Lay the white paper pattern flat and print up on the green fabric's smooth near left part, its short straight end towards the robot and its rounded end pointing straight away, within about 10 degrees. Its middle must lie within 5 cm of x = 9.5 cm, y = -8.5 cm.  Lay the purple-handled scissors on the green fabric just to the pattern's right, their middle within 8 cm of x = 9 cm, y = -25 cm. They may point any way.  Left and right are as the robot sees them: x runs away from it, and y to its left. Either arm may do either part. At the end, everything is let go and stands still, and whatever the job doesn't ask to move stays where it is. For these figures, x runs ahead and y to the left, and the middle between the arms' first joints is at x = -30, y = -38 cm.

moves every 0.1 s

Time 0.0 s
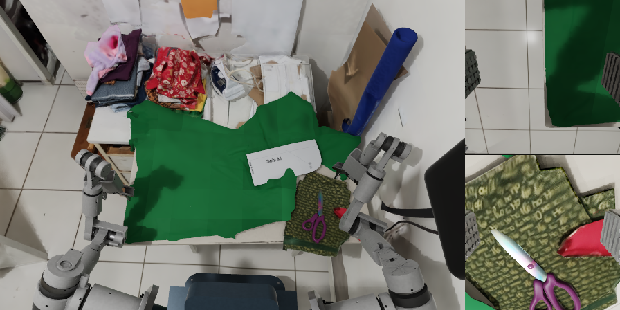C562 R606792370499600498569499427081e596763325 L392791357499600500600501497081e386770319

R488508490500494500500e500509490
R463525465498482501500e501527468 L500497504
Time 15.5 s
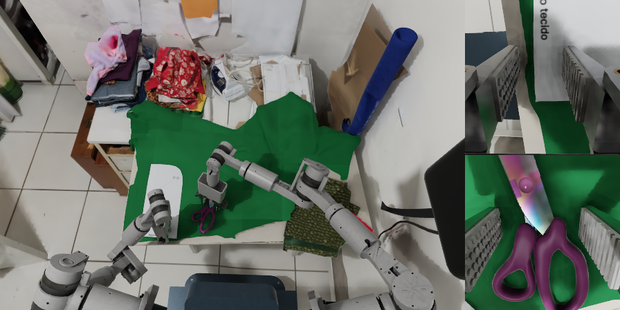C562 R477810357491600495589505455056e552723336 L436809327493599490507510599031e406780302

R502478500 L501482506503500493500
R503481501 L501486506502500494500
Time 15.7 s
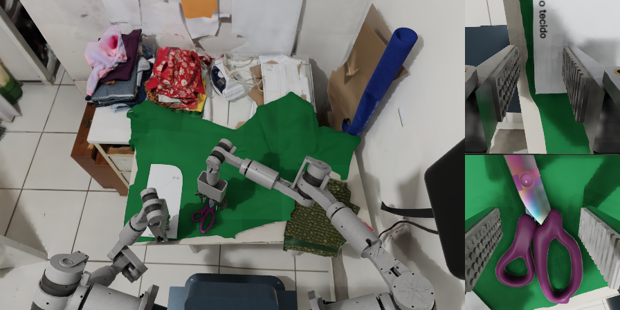C562 R477806357491600495589506455056e553721337 L436806328498600492507509599031e406780303

R503488501 L501493504502500496500
R503492501 L500495503
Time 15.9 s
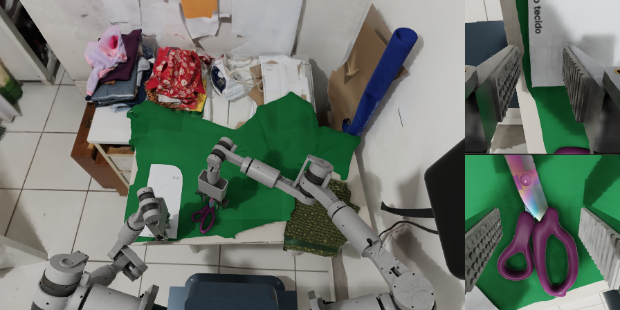C562 R478804357491600495589506455056e554720338 L437805329500600493508507599031e406780304

R504493501 L500496503501500498500
R504493501 L501497503
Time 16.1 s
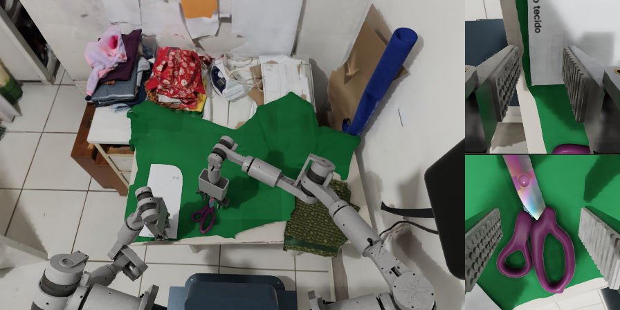C562 R479803357491600495589506455056e555720338 L437804329502600493508507599031e406779304

R503494500 L500497502501500498500
R502495500e503492504 L500497502
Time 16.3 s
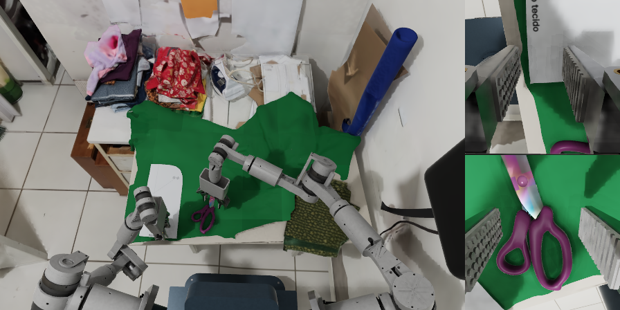C562 R479801357491599495589506455056e556719339 L437804329503600493508506599031e406779304

R502495501e503491504 L500497502501500499500
R503495502 L500498502
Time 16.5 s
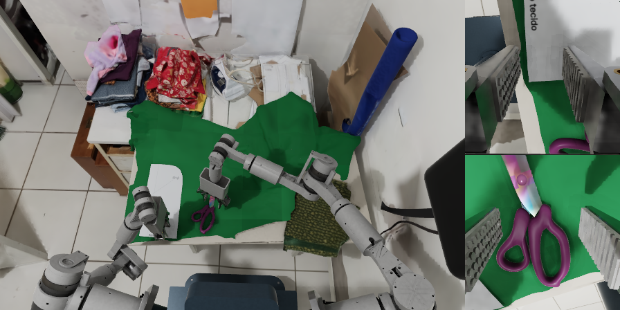C562 R480800357491599495589506455056e557718340 L437803330504600494508506600031e406779304

R502496501 L500498501501500499500
R501496500 L500498501
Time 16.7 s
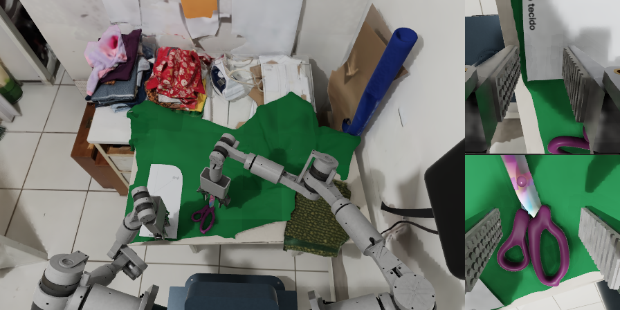C562 R480800357491599495589506455056e557717340 L437803330504600495508505600031e406779304

R502496500 L500498501501500498500
R502497500 L500498501
